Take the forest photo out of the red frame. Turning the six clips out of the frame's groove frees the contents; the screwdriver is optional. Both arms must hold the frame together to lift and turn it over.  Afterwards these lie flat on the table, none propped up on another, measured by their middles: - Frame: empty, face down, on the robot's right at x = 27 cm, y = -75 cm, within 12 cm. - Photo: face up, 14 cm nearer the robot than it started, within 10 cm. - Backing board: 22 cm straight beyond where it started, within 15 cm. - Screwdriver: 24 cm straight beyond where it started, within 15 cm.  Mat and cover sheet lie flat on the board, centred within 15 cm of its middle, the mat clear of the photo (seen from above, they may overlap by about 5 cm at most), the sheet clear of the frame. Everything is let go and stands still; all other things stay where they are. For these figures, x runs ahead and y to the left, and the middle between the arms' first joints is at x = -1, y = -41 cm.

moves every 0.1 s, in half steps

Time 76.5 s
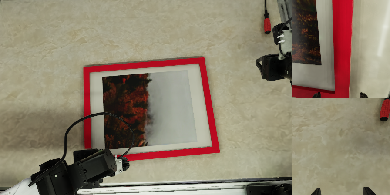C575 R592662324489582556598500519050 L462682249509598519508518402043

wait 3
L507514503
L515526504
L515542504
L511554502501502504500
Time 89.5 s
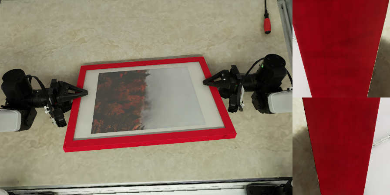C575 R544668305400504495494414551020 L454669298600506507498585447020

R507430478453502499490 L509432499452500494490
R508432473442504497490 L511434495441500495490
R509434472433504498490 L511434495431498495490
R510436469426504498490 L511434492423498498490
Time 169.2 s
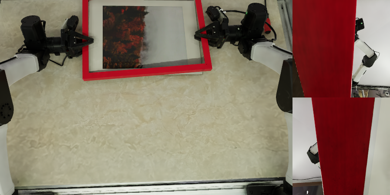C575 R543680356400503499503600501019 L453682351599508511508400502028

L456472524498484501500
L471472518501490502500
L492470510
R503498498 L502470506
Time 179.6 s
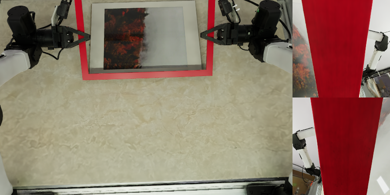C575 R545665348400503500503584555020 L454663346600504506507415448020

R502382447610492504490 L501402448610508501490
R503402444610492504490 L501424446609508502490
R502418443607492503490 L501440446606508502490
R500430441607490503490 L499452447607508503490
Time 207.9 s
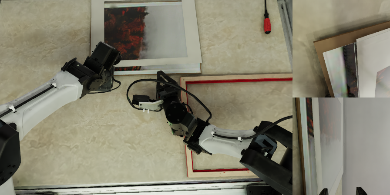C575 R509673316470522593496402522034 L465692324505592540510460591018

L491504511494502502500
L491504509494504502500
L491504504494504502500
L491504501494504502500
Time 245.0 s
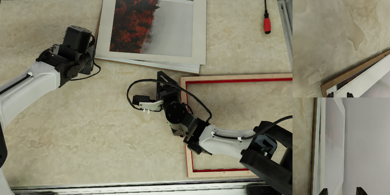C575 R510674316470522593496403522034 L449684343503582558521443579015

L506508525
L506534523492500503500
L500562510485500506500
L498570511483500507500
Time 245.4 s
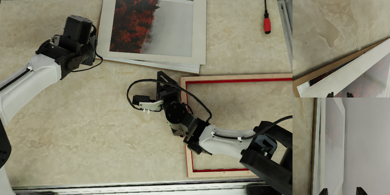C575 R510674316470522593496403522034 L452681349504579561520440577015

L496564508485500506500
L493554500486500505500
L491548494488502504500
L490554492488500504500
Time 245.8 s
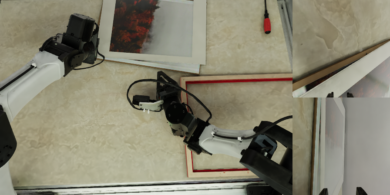C575 R510674316470522593496403522034 L453682350504580560521441578015

L490560492488500504500
L490562492489500505500
L490568492488500504500
L490570492491500504500
L491568494491500504500
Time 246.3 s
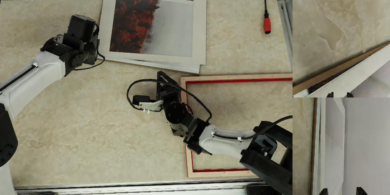C575 R510674316470522593496403522034 L452683350504581559521442579015

L491564494491500504500
L490564492491500504500
L489562491491500504500
L489558491491500504500
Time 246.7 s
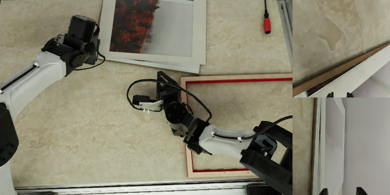C575 R510674316470522593496403522034 L453684351504580559521441578015

L489558491491500504500
L489560491491500504500
L488556489491500504500
L490540490492502503500
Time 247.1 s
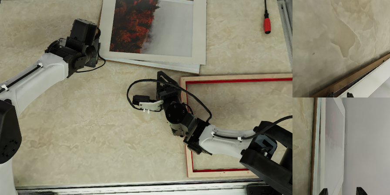C575 R510674316470522593496403522034 L452690350503582557521443580015

L497514495
L497512492
L497512492
L497512492
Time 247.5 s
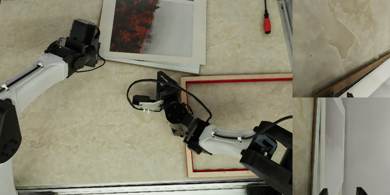C575 R510674316470522593496403522034 L452690351503582558522443579015

L497512492
L497512492
L497512492
L497512492
L497510492
L497510492
L497510492
L498510494
L498508494
L495506493
L494502495
L488502494
L485502493
L480502492
L475502493
L475502493
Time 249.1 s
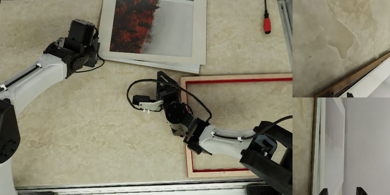C575 R510674316470522593496403522034 L452690351506581558522442579015

L477502492495496503500
L477502492495496506500
L477502492495496506500
L477502492495496506500
L477502492495496506500
L477502492495496506500
L477502492495496506500
L477492492495496506500
L479482490495496506500
L479482490495496506500
L479484490495496506500
L479484490495496506500
L479484490495496506500
L479490490495496506500
L479496490495496506500
L479496490495496506500
L479502490495496506500
L479508490495496506500
L479508490495496506500
L479508490495496506500
L479508490495496506500
L479508490495496506500
L479508490495496506500
L479508490495496506500
L479508490495496506500
L479508490495496506500
L479508490495496506500
L477486492495496506500
L477466492495496506500
L477466492495496506500
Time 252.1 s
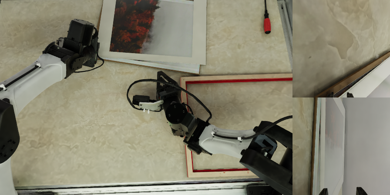C575 R510674316470522593496403522034 L451690351506581558522442579015

L477468492495496506500
L481468494496496505500
L485468496
L485474496
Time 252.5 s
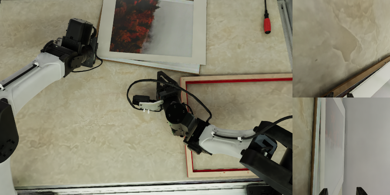C575 R510674316470522593496403522034 L450690350505583555522445581015

L489482498
L494488502
L500492507507498500500
L505492511509500499500
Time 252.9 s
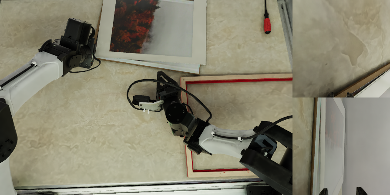C575 R510674316470522593496403522034 L448690348503585553522448582015

L505498511509500499500
L505504511509500499500
L504504509509498499500
L504506509509498499500
L503506508507498500500
L505506507506498498500
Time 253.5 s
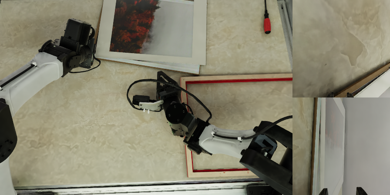C575 R510674316470522593496403522034 L448690348503584554522447582015

L505506507
L505506507
L505506507
L505506507506498498500
L505506507506498498500
L505506507
L505504507
L505504507
L505504507
L505504507
L505496507506498498500
L505496507506498498500
L512494506506498498500
L519492506506498498500
L525490507506498498500
L529488507506498498500
L527488508506498498500
L533488509508498497500
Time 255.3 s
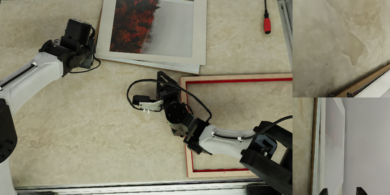C575 R510674316470522593496403522034 L448690348502585553523448582015

L538486510508498497500
L541486510509498496500
L540488511508498494500
L539488514510500493500
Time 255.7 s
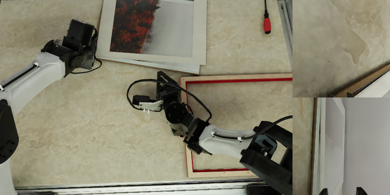C575 R510674316470522593496403522034 L448690347500585553523449583015

L538488515509500491500
L538488515510500490500
L538488515510500490500
L538488515510500490500
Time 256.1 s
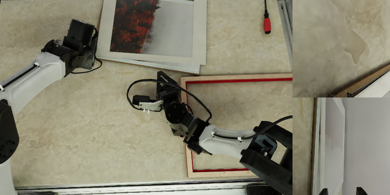C575 R510674316470522593496403522034 L448690347499585553523449583015

L500500500500500500500
L500500500
L493500500
L494500502
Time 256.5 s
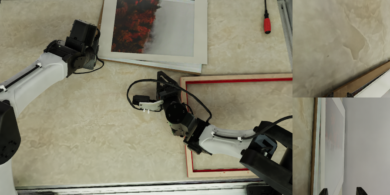C575 R510674316470522593496403522034 L450690347499585553523449583015

L495498503
L495498503
L495498503
L497498502
L495498503
L497498502
L497498502
hold
L507498500
L513500498
L515500494
L514500488
L515500482
L518502477
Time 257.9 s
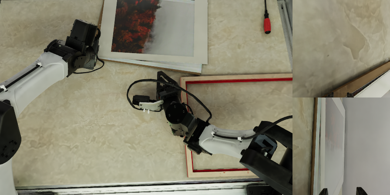C575 R510674316470522593496403522034 L450690347499585553523449583015

L521502471
L520502469
L518502470
L519498467
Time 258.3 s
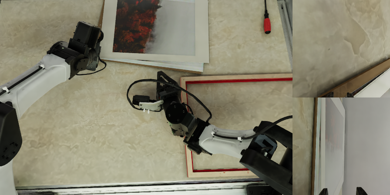C575 R510674316470522593496403522034 L451690346498584554523448582015

L519498465
L516498467
L514498471
L510496476
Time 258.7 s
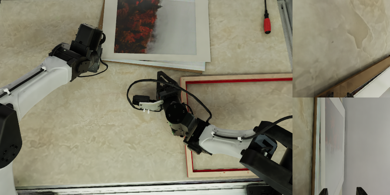C575 R510674316470522593496403522034 L453690345498584554523448582015

L508496477
L508496480
L504496488
L499496496
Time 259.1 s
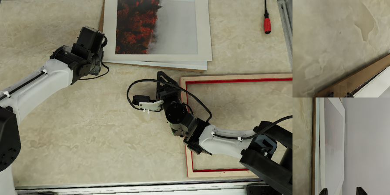C575 R510674316470522593496403522034 L454690342499585553523448582015

L500500500
hold
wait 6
R519480503470502513480 L503500500
R539462504441504527480 L507500500
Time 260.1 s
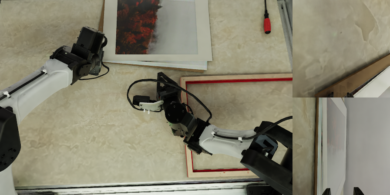C575 R510674316470527591496404527022 L454690342499585553523448583015

R562450508415510540487 L509500499
R581442514403520550500 L512500499
R588480511395526552500 L516500499
R593530496387528547500 L517498500
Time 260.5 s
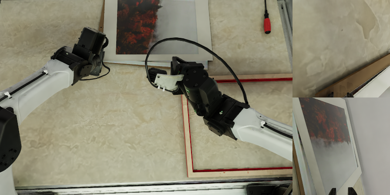C575 R522658324468549581524421557016 L455690341499585553523449583015

R595562482382532544500 L514498502
R594558478384536547500 L511500505
R588542480389544551500 L509498509
R585536482393548553500 L507498510
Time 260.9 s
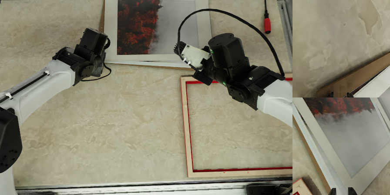C575 R538662328467575558551462577016 L456690340499586552524450583015

R579544481395552552500 L507498510
R577560478392552551500 L504500512
R573566476393556553500 L502500513
R569562476396558553500 L502500510
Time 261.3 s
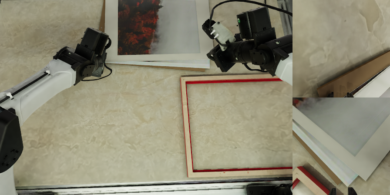C575 R553669333460586533575509565016 L456690340499586551524451584015

R562560476399560554500 L501500509
R554558479401562554500 L500500507
R536568478402564556500 L500500507
R522576475402564556500 L500500507
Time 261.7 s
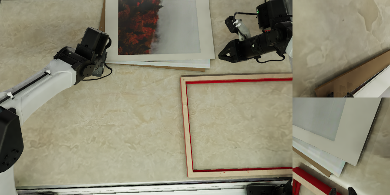C575 R565680335448584513584547528016 L457690341499586552524450583015

R502552472427546542500 L499500506
R488522472450528530500 L498500504
R481492477472514519500
R482480485484508516500
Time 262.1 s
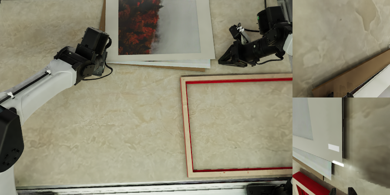C575 R567687333440580504580560503016 L457690341500585552523449583015

R485484486488504514500
R487486485488502511500
R489488488491500509500
R493492490493500505500
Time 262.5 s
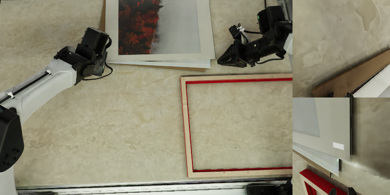C575 R565685332437578502578563500016 L457690341500585552523449583015

R497498492
R499502496
hold
hold
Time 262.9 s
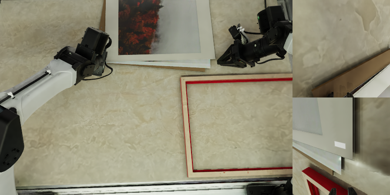C575 R565685331436577501577564499016 L457690341500585552523449583015

hold
R501502502
R501502502
hold
R503502500
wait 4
R490510502
R479518505
R479518505
R477526506
R480530507
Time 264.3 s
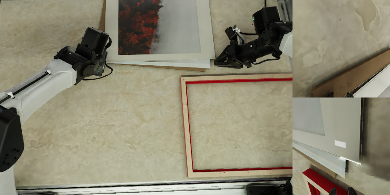C575 R562686331436577500577564499016 L457690341500585552523449583015

R487530509
R489530508
R492532503
R496534501
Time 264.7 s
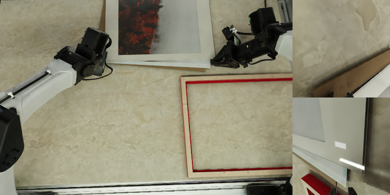C575 R560688332436577501577564499016 L457690341500585552523449583015

R497536500
R499536498
R500532497
R500526497
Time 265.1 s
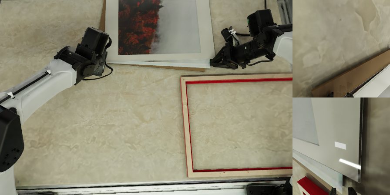C575 R560691332436577501577564499016 L457690341500585552523449583015

R500522497
R500520497
R499520496
R499520496
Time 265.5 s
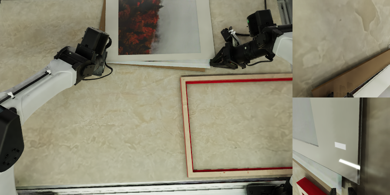C575 R560691332436577502577564499016 L457690341499585553523449583015

R499518496
R500512497
R500510497
R502510496
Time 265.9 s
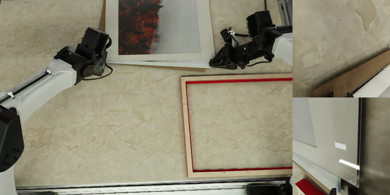C575 R560692332435576502576565499015 L457690341499585553523449583015

R502510496
R502510496
R502510496
R502510496
R502508496
R502508496
R495504496
R488502496
R483500497
R481500497
R484498494
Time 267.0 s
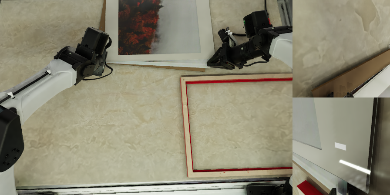C575 R557692332436577502577564500015 L457690341499585553523449583015

R485496496
R486496498
R486494498
R489492498
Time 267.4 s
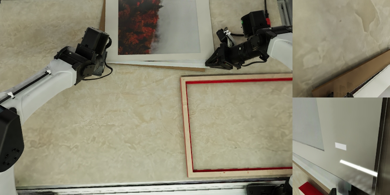C575 R556692332436577502577564498015 L457690341499585553523449583015

R489492498
R492492499
R492490499
R492490499
R492488499
R500500500500500500500
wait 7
R500500500500500500495
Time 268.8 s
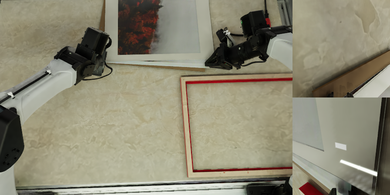C575 R556692332436577502577564498014 L457690341499585553523449583015

R499500498500500500495
R497498500500500500495
R497496500500500503495
R496496501500498503495
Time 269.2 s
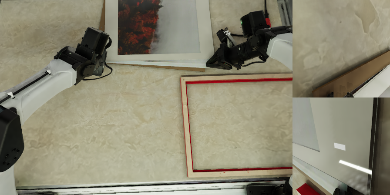C575 R556692332437578502578563497007 L457690341499585553523449583015

R494494499500498503495
R494494499500498503495
R494494499500498503495
R494494499500498503506
R496494501
R496494501
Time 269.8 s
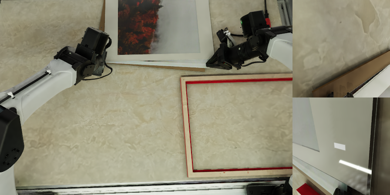C575 R556692332437578502578563497007 L456690341499585553523449583015

R494494499
R496496498
R496494498
R496494498
R497496500
R497496500
R497496500
R497496500
R497496500
R497496500
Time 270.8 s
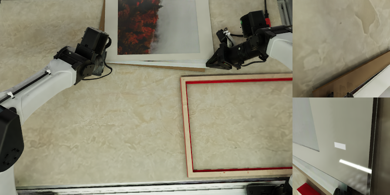C575 R556692332437578501578563497007 L456690341498585553523449583015

R498496501
R497496502
R497496502
R498496504
R498496504
R498496504
R498496504
R498498504
R498498504
R498498504
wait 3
L497474500
L492448499
